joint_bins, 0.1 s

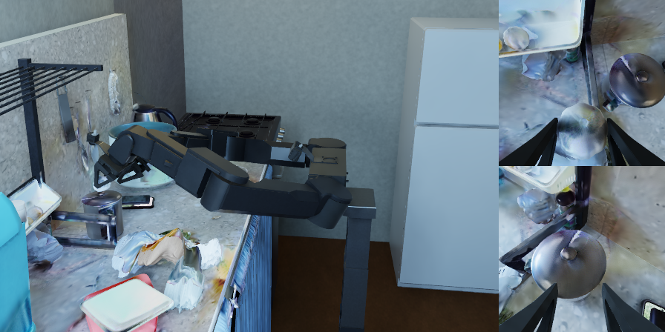R joints -93 1 71 -60 -77 -17 53, 757 126 170, 63 52 -57, 64 -77 1, 46. L joints 116 -42 -98 69 98 19 -70, 729 308 231, 60 -8 -79, -13 -99 0, 50. Torso joints 120. Base. Camera 100 1727 822, 14 -93 -34, -99 -15 0

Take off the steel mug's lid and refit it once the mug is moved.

129 127 125 131 130 131 128 116 128 128 128 128 128 128 128 18 128 128 128 128
